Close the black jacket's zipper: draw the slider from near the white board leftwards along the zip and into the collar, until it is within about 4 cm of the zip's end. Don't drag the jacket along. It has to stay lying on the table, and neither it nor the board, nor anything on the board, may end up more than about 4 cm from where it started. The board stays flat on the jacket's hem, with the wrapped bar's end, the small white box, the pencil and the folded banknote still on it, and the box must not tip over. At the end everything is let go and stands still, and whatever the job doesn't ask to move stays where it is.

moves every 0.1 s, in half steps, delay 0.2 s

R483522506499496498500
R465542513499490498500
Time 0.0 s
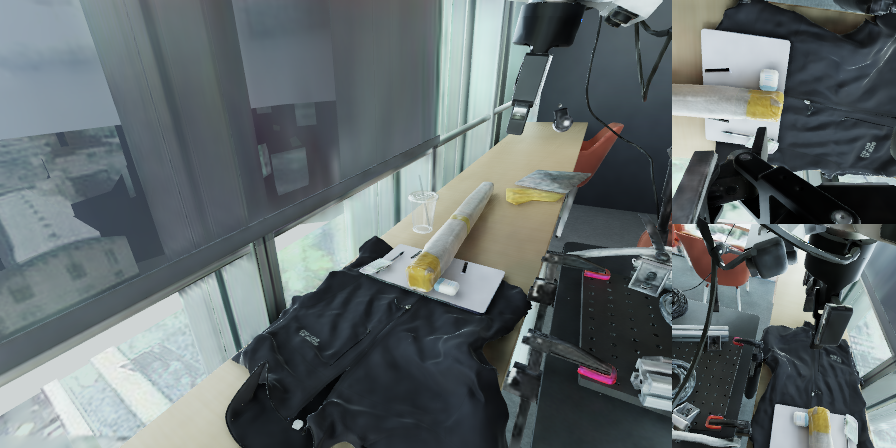C523 R568527382488599508450501413089e662420309

R434582526500480496487
R403616538498472494487
R385640547497468492481
R376654556496466491491
R375662557495466489482
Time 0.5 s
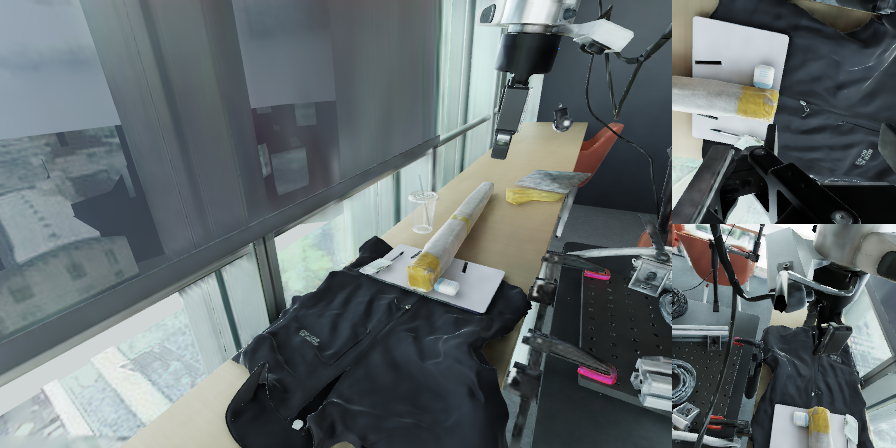C523 R558542385490599507461502408071e648421320

R375664557496464491491
R378666555495464492486
R382668552496464493494
R390672547496466493495
R396674545497466495500
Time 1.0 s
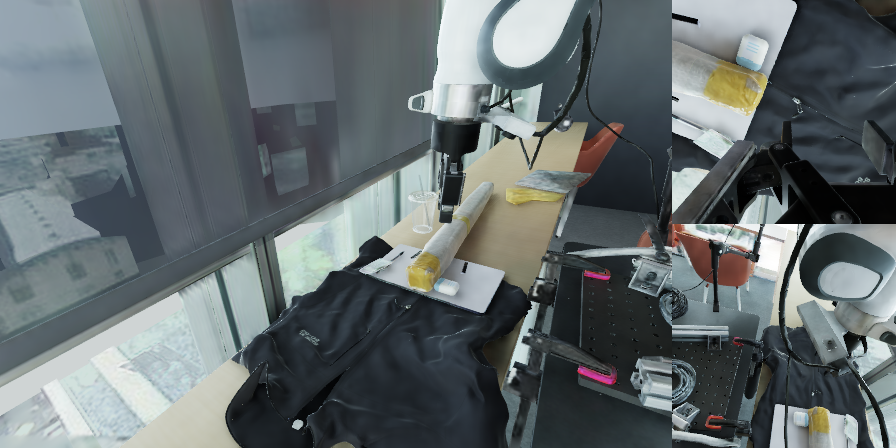C523 R542569392496600503480502402051e621430338

R412668540497466495500
R425662539500468496500
R442636535501474497500
R455614529502480499500
R466578524501486502500
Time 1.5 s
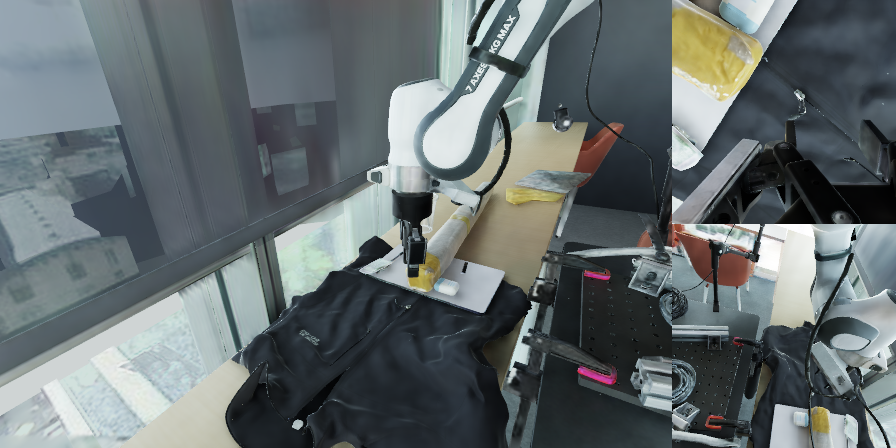C523 R530599396501600499498499400051e601449351

R472552520501490502500
R478526517502494503500
R481508515502496503500
R484500513502496503500
R488498510502496503500
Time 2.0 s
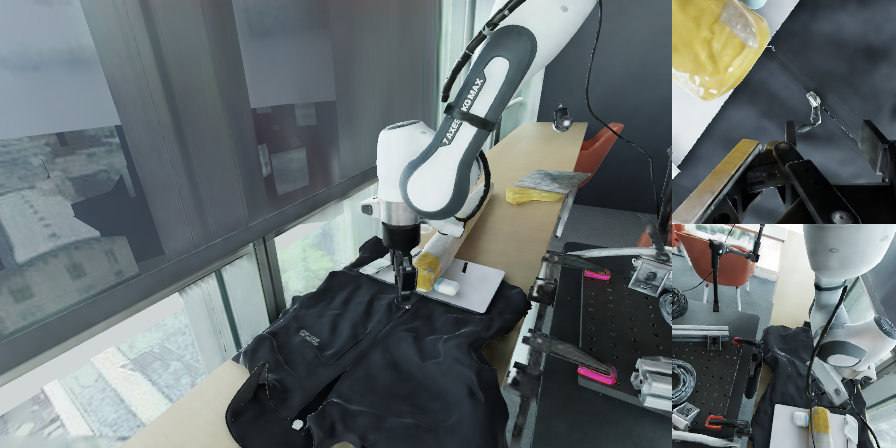C523 R527610398501600499502499400051e595460356

R489498509
R491500508
R493500507
R494502506
R498502504
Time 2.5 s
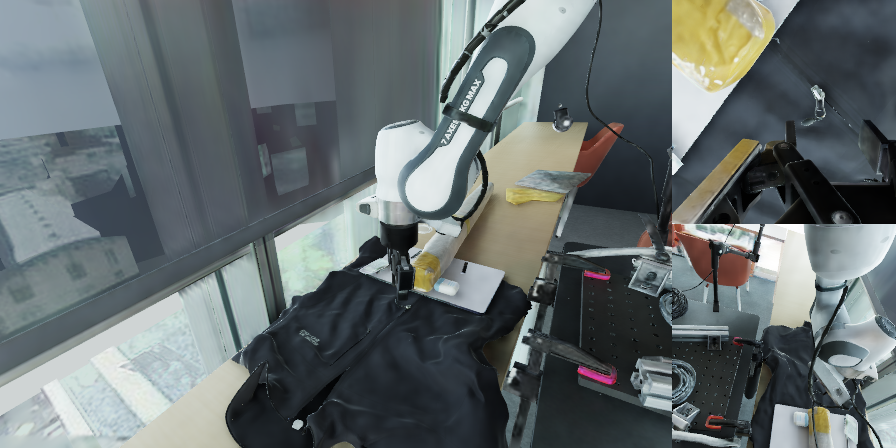C523 R526609398501600500503500400051e594460356

hold
hold
hold
hold
hold
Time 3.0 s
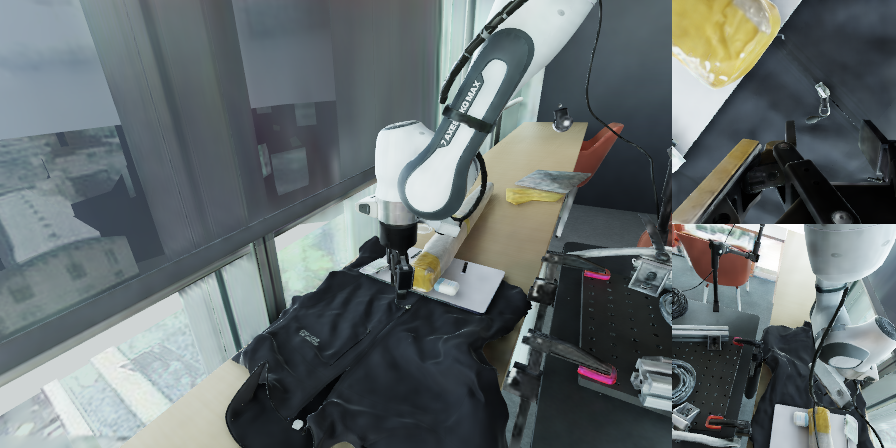C523 R525610399500600500504500400051e594462357

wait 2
R502516503
R502534506
R502548506
R500554504
R499546506
R498536504
R496520505
R497510507
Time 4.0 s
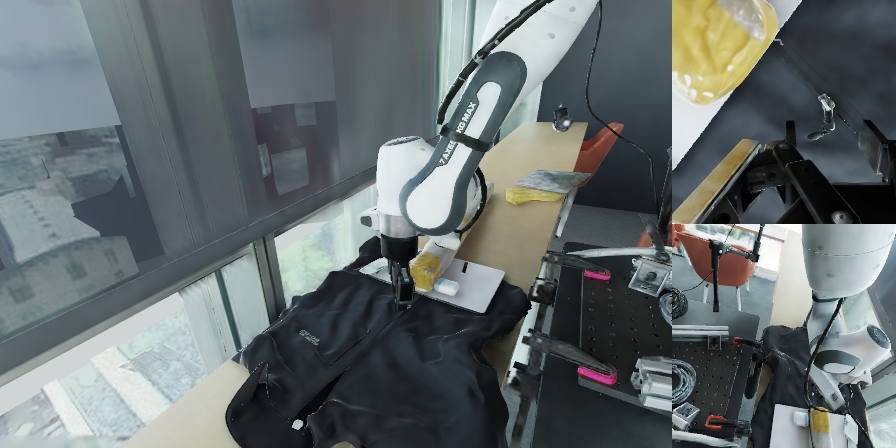C523 R526618399500600499503499400051e593466358

R497502507
R499500506
hold
hold
R502502503502498499460
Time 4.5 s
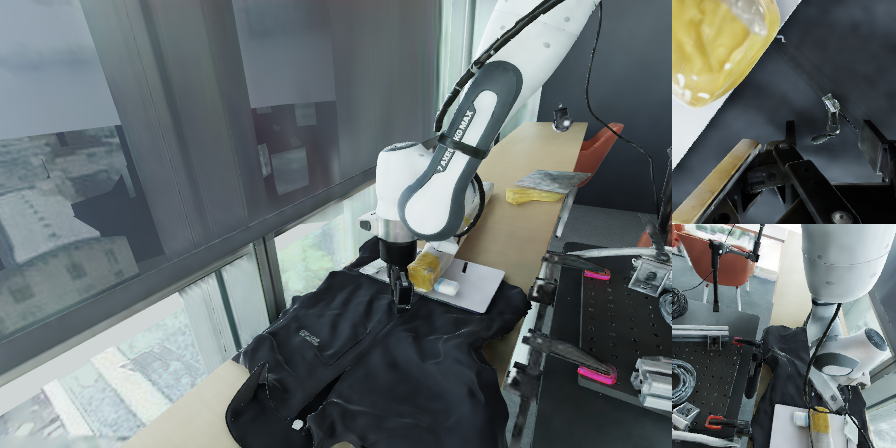C523 R525619399500600500503500400051e592468359

R501502502502498499460
R501502502502498499460
R501502502500500500464
R501500502500500500475
R500500500500500500479
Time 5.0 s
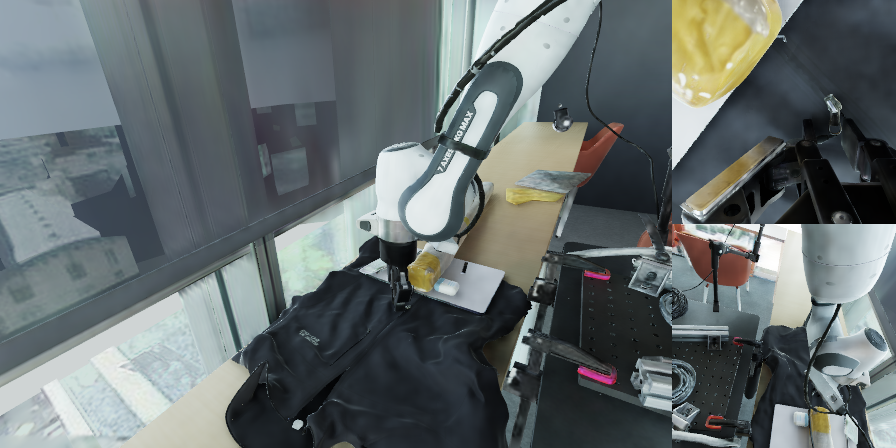C523 R526619399500600500504500400022e592468359

R500500500500500500479
R493494493500500500479
R486486485
R467482467
R447480446
R425482417
R411484398
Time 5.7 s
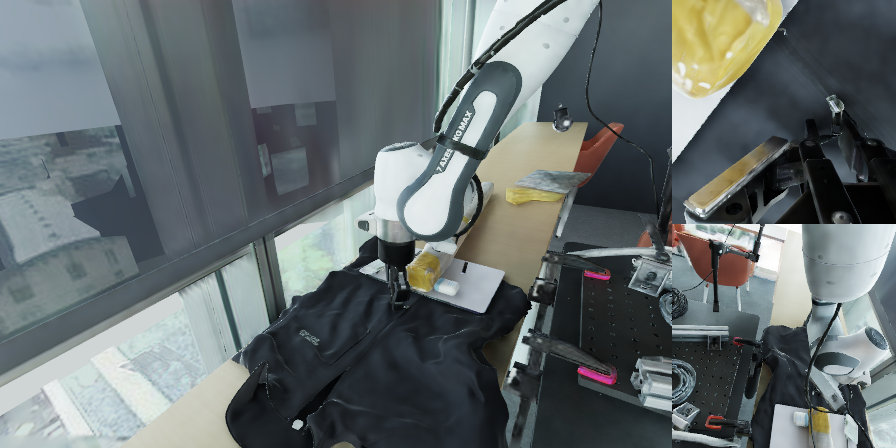C523 R522618397499600500505500400022e590468356

R403488386
R403492382
R405494383
R408494386
R410492386
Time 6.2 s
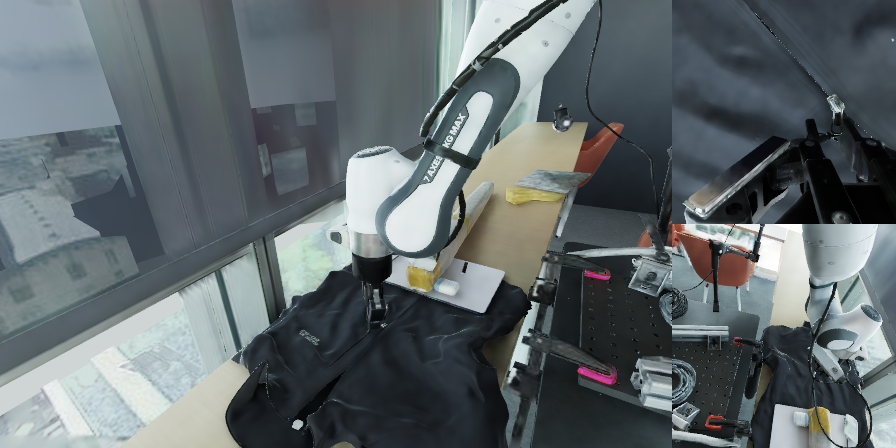C523 R505617377498600500506500400022e584470347

R410488386
R410484386500504496490
R412482385500504496490
R414478384500504496490
R415476383500504496490
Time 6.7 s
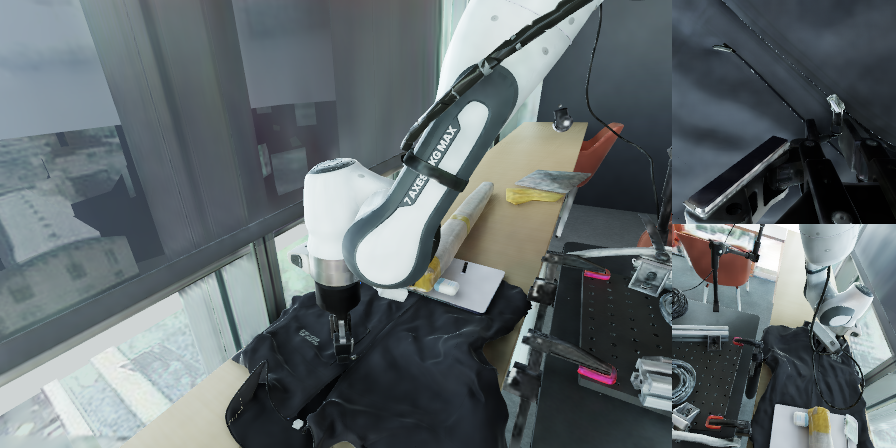C523 R491615359498600500506500400022e579475338

R422478391500504496490
R430482398
R440490415
R449494428
R462496448
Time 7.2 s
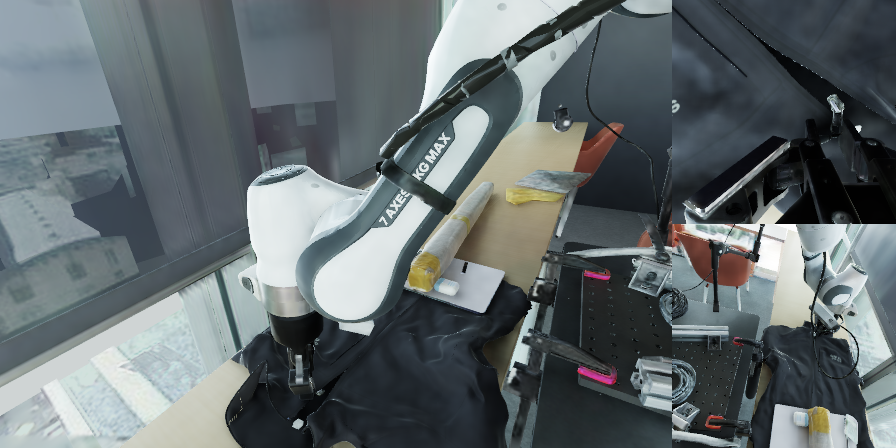C523 R476612339498600500506500400022e576480329

R472498463
R483496478
R491496487
R496496491500504496490
R498496489500504496490
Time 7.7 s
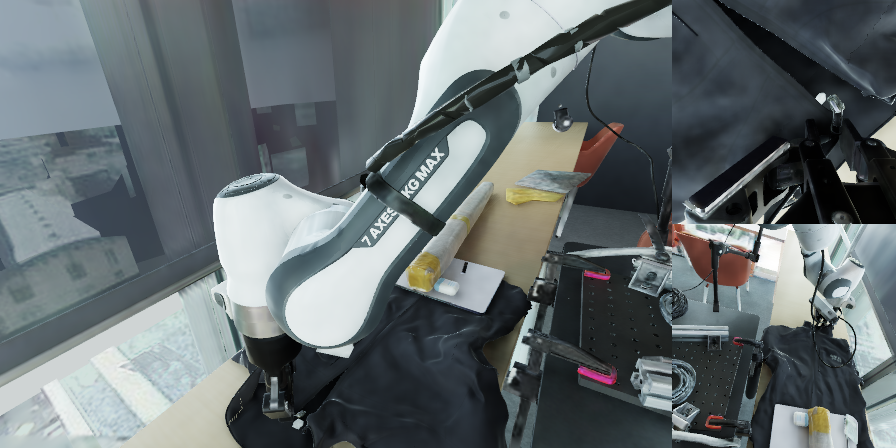C523 R472612334498600500506500400022e574484326

R501494490500504496490
R501496490
R502496492
R501498494
hold
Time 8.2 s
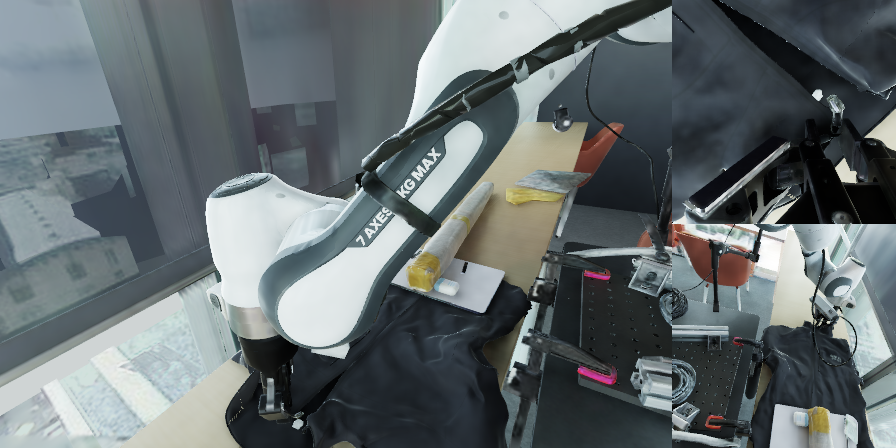C523 R472612333500600500506500400022e574485325

hold
hold
hold
R501500502500502500540
R501500502500502500540
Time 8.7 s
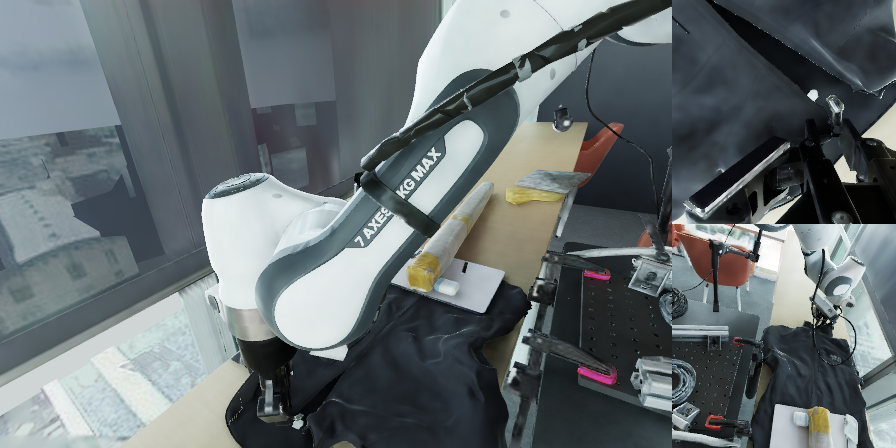C523 R472612333500600500505500400022e574485325

R501494502500502500540
R503488501500498500540
R502460499500498500540
R503432498500498500537
R506402498500498500527
